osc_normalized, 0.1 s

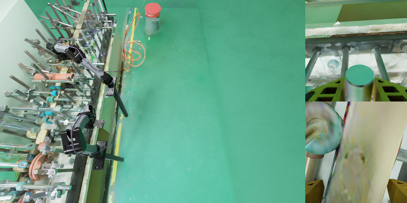R 477 -589 921, 15 -34 -93, -96 -27 -5, 66. L 102 81 898, 26 1 -97, 4 100 2, 24. Camera -406 389 2034, 1 -42 -91, -100 -2 0

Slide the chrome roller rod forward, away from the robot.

[-0.005, -0.019, -0.006, 0.032, 0.008, 0.023, 0.15, 0.000, 0.000, 0.000, 0.000, 0.000, 0.000, 1.00]
